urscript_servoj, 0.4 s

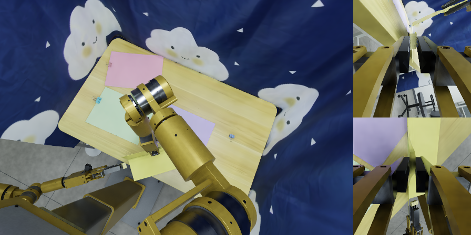R joints 23 100 -42 -50 141 84 109, 346 -144 158, -12 -10 -99, -75 -64 16, 9. L joints -44 -90 148 -98 -24 -31 -11, 194 -7 30, 65 -76 0, -25 -21 94, 10. Camera 333 -240 893, 22 10 -97, 43 -90 1
servoj([0.3930, 1.7537, -0.7255, -0.8728, 2.4549, 1.4730, 1.9111]) # right
rq_move(230) # right
servoj([-0.7695, -1.5675, 2.5848, -1.7112, -0.4132, -0.5354, -0.1908]) # left
rq_move(226) # left

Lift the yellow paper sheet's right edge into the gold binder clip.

rq_move(248) # right
servoj([-0.8155, -1.6105, 2.5673, -1.6947, -0.4329, -0.4868, -0.1880]) # left
rq_move(241) # left
